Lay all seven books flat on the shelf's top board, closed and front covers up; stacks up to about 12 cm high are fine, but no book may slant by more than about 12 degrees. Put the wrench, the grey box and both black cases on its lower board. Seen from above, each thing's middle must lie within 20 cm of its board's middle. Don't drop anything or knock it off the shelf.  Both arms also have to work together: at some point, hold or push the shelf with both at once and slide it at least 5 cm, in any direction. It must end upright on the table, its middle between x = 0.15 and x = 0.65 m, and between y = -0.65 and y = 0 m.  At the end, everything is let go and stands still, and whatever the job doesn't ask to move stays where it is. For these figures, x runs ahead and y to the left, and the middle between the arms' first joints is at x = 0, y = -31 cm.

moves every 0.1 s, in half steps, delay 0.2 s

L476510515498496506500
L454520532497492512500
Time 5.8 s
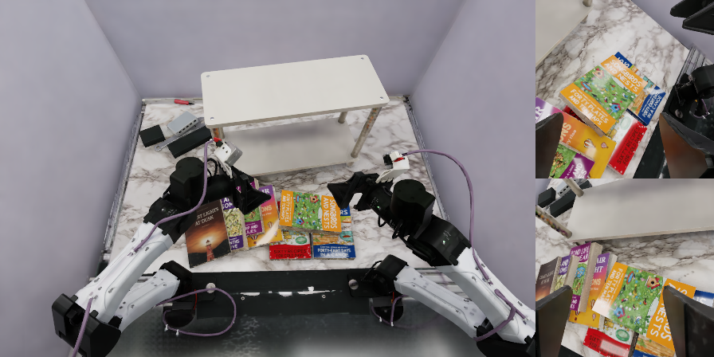C561 R548669342456530585587539531087 L496670340587521545549458424088

L431530546494488517500
L447522535498494515500
L448514526498500515500
L446502525500502514500
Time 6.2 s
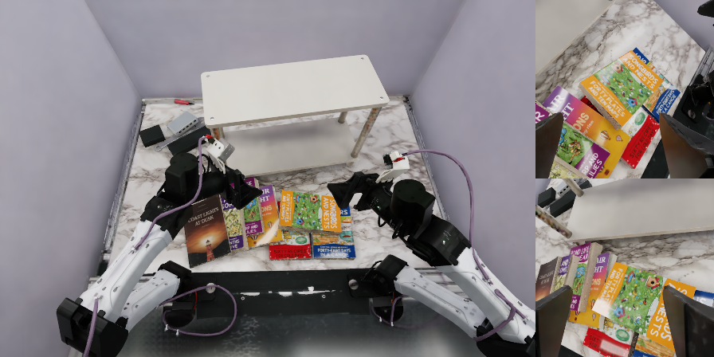C561 R549669342456530585587539531087 L488674345582527551558458430088

L431498534500500514500
L447494528502500511500
L450496523501504510500
L448496522499506509500
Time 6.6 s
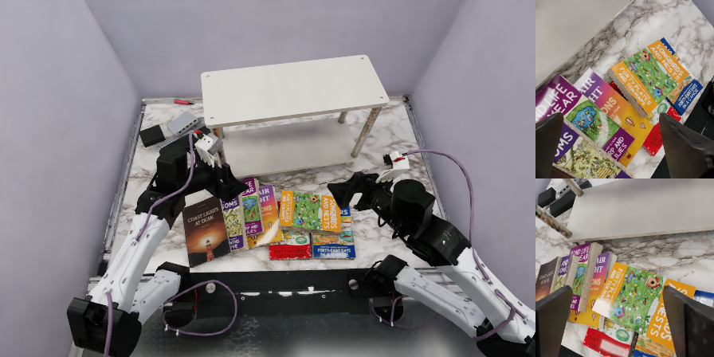C561 R549669342456530585587539531087 L477679351576536555565459436088

L433494535498504511500
L447490528500504507500
L452490527500508507500
L451490528500510504500
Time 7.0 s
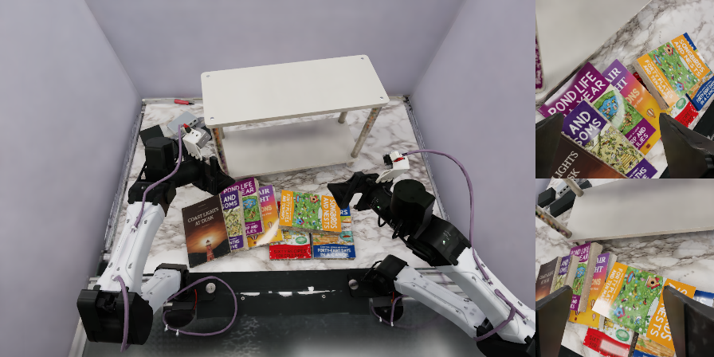C561 R549669342456530585587539531087 L467682357571542556570459442088

L436488540500508504500
L451488533502508504500
L456490531502510504500
L459486535503512502500
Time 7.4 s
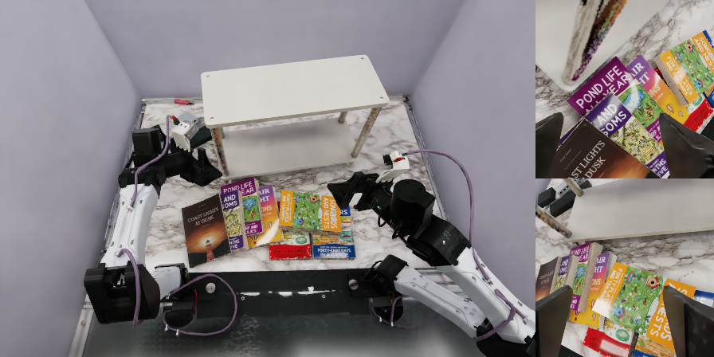C561 R549669342456530585587539531087 L457684363568548556573460445088

L445484553503510502500
L456486543504508500500
L461492542506510502500
L465492544507512500500
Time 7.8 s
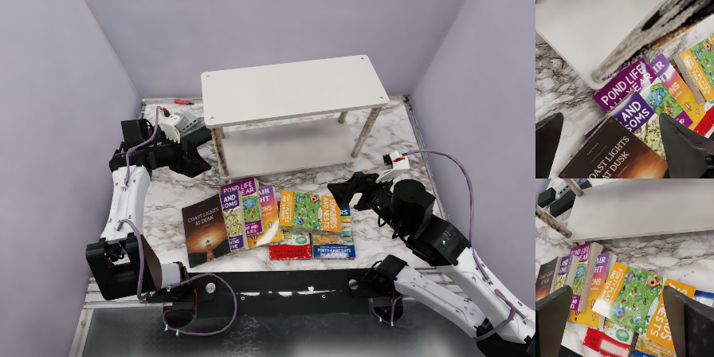C561 R549669342456530585587539531087 L449686370566551555575460446088

L454488561509512501500
L462488552508510498500
L465492551508510498500
L468494553510512499500
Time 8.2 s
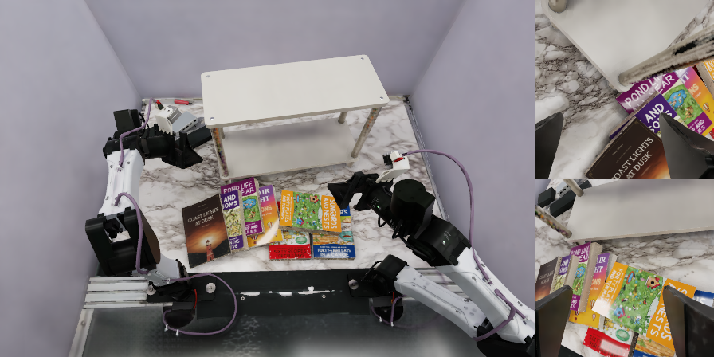C561 R549669342456530585587539531087 L441688378566553554575462446088

L461494568512512500500
L467494555510510499500
L469500552510510499500
L472500556511510498500
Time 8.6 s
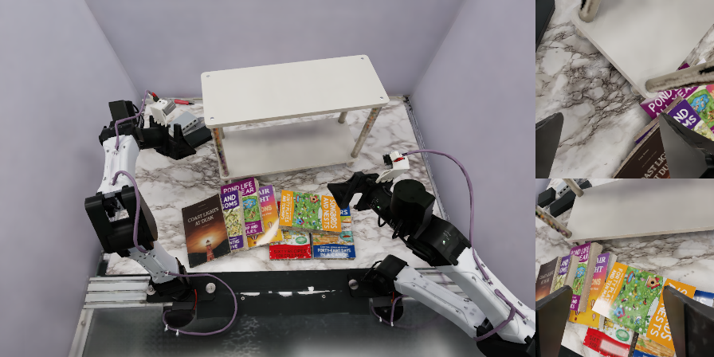C561 R549669342456530585587539531087 L435691387565554553575464444088

L465500570513510499500
L471498557511508498500
L472504556511508498500
L474504559514508497500
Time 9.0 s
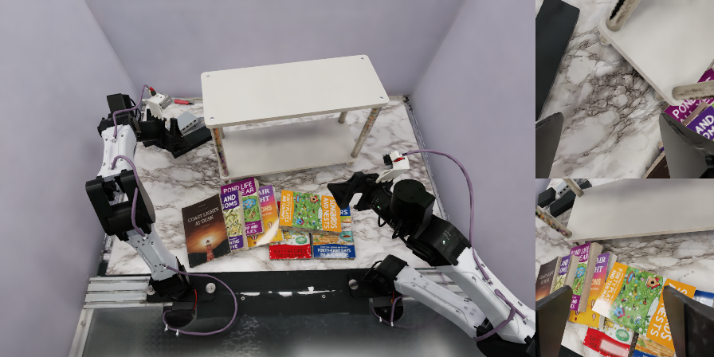C561 R549669342456530585587539531087 L429695397565555553575467443088

L469504575517510499500
L476504560514508497500
L475506562515508498500
L474506564517508499500
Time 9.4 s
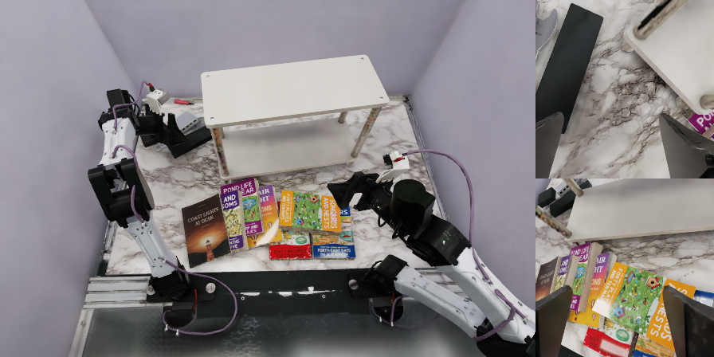C561 R549669342456530585587539531087 L425700406565555553575469441088

L469504582523508501500
L474502567520508498500
L475508565520508498500
L475508569523508498500
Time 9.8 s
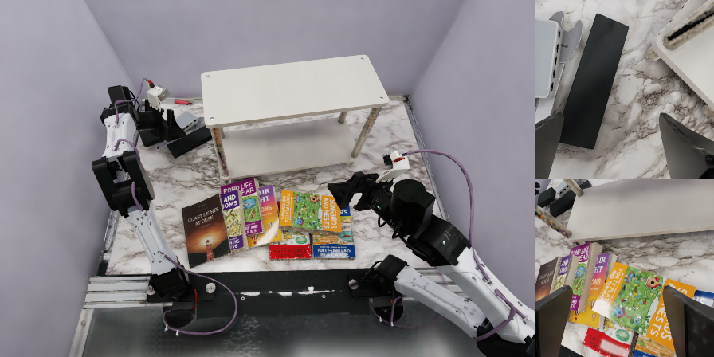C561 R549669342456530585587539531087 L421705415564554554575472440088

L473506580526508500500
L477504566524508499500
L481504556522508500500
L483496549521506497500
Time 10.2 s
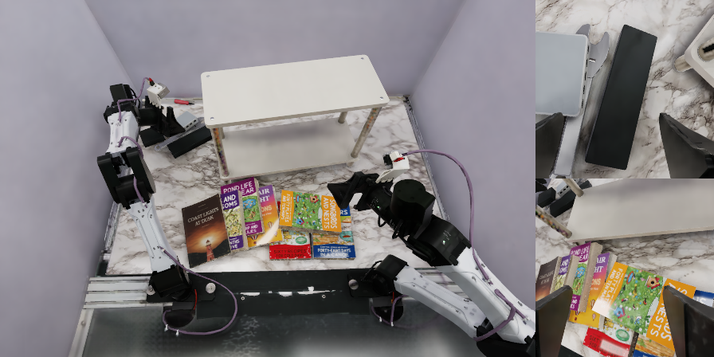C561 R549669342456530585587539531087 L417711425564552557575476438088

L483488549523506498500
L486490544521506497500
L489488536518506497500
L491486530517506496500
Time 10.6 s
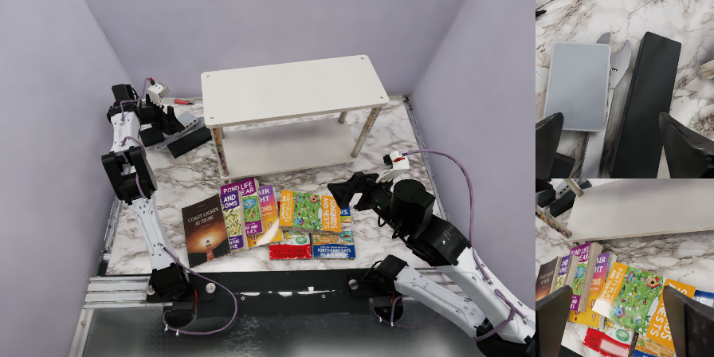C561 R549669342456530585587539531087 L415715431563550559575481436088

L491484525515506495500
L491482525515506495500
L491484525515506495500
L492486523515506495500
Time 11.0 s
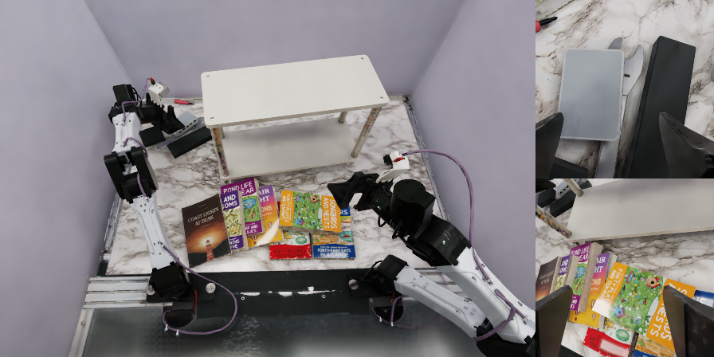C561 R549669342456530585587539531087 L414717435563549560575483435088

L494484517512506496500
L495480511510506495500
L497476508510504495500
L498476503509504494500
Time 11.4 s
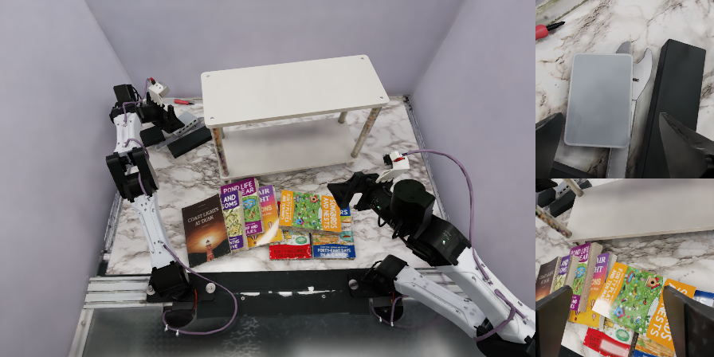C561 R549669342456530585587539531087 L413718438563548561574485435088

L498478503509504494500
L499480502506506494500
L498482499506504494500
L500484500505504496500
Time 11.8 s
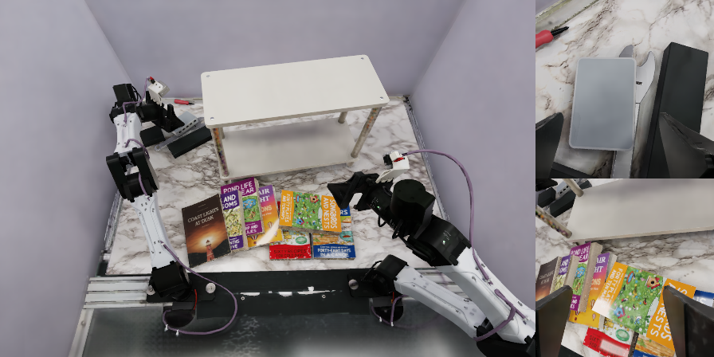C561 R549669342456530585587539531087 L413717438564546562574487434088

L501494498
L503496499
hold
hold
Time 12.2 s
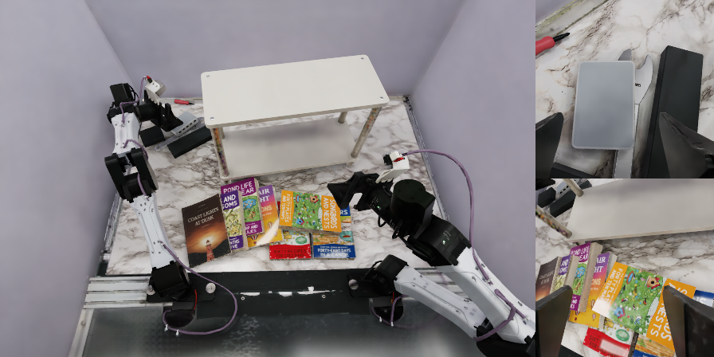C561 R549669342456530585587539531087 L413715438566543562573486433088

hold
L506516513498498503500
L509534523494496506500
L515554529491494506500
L518574528487492506500
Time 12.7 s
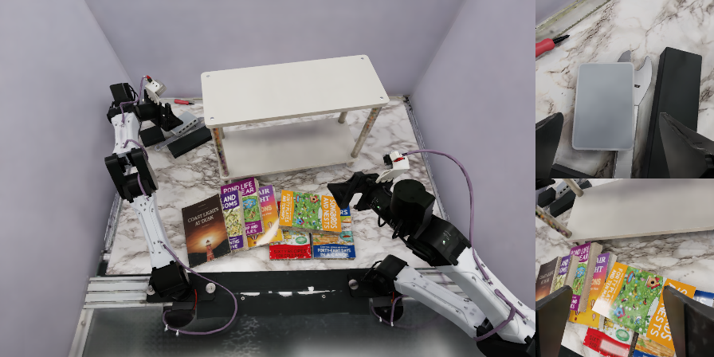C561 R549669342456530585587539531087 L412715439566542562572487432088

L520584517484492506500
L517578514488494507500
L510566511495494508500
L502562508498494506500
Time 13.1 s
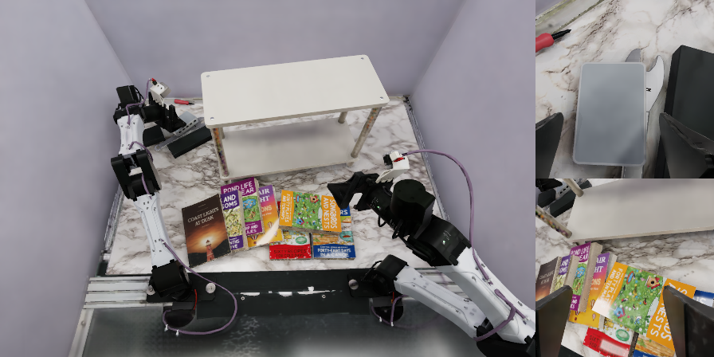C561 R549669342456530585587539531087 L414723442565545561573485433088

L502574504497494505500
L502572501497494505500
L502550504498496506500
L501534506500496507500
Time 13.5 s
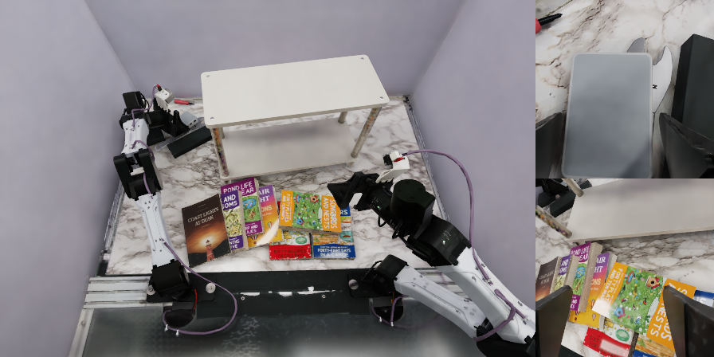C561 R549669342456530585587539531087 L415731442565546561573484434088

L503530499496496507470
L503532499494496506470
L504530498494496506478
L504530498492496505484
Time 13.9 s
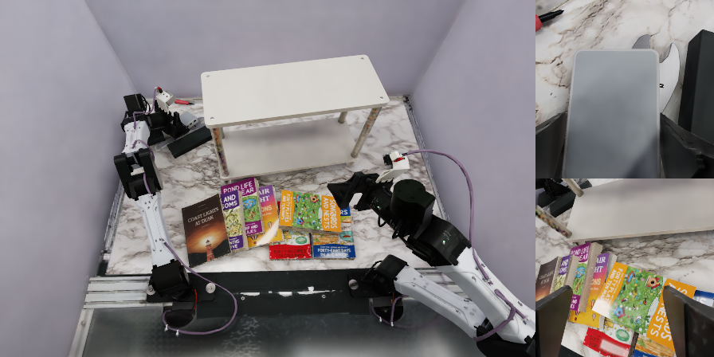C561 R549669342456530585587539531087 L415732443564545562574486434077

L504530498493496503484
L504528498492496505484
L505496492494496506490
L506462483492496505490
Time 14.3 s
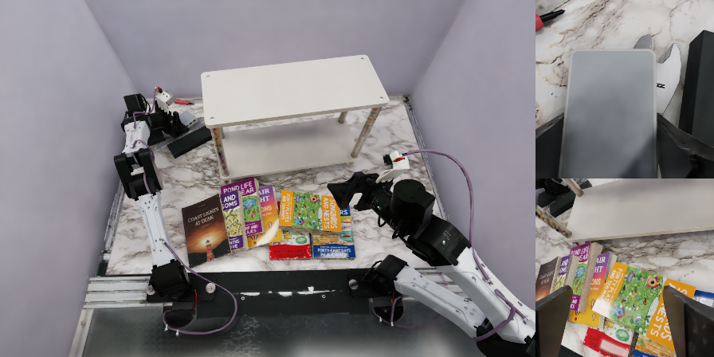C561 R549669342456530585587539531087 L414732443564545562574487434074

L506430475493498503490
L508398469493498503490
L507368467
L508338469
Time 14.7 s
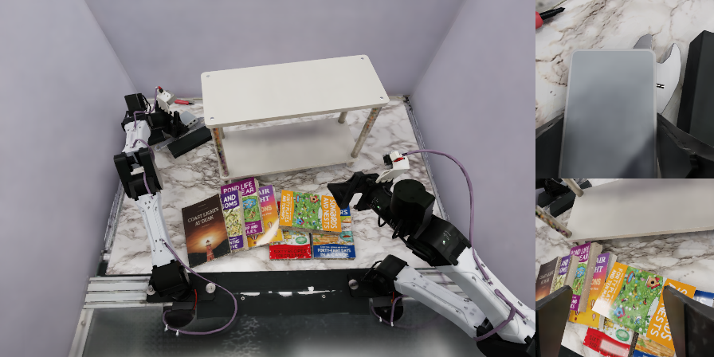C561 R549669342456530585587539531087 L415732442562547562575485436074

L506346483510502504490
L503362495516504505490
L502386501518504505490
L500406500517504504490
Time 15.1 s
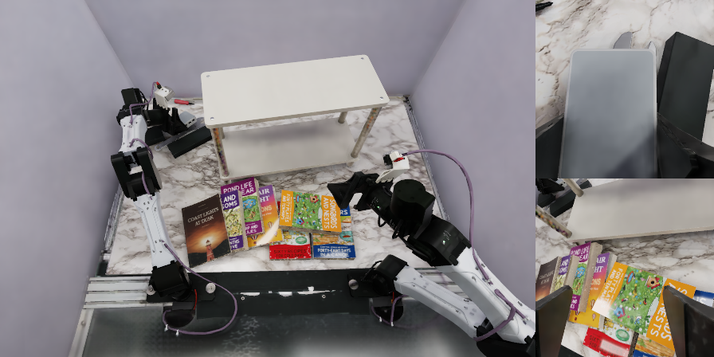C561 R549669342456530585587539531087 L416724438562552559576480438074

L502412501517504504490
L501412503518504505490
L501414506518504505490
L500424507517504504490
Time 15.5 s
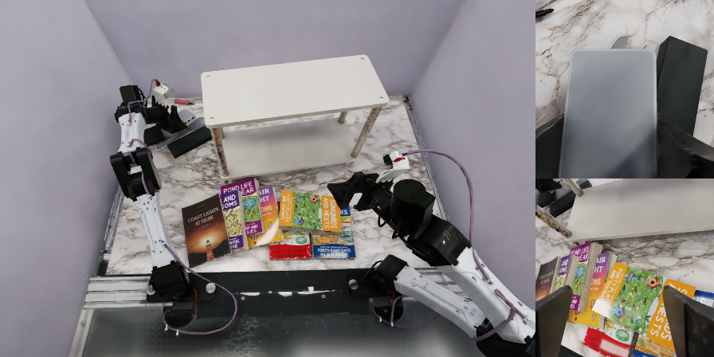C561 R549669342456530585587539531087 L416722437562552559576480438074

L501448506513502501490
L503482502
L507514497
L504532498493502496490
